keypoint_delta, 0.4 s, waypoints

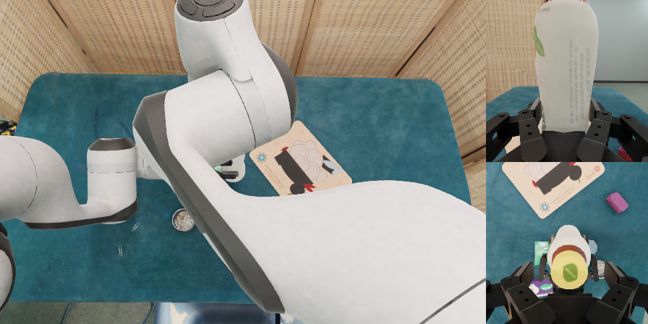R -37 549 263, 0 100 0, -1 0 -100, 85. L -32 673 263, 100 0 -1, -1 0 -100, 55. Camera 842, -1 93 36, 100 1 0

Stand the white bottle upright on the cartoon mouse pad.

L498501501500500540499501460
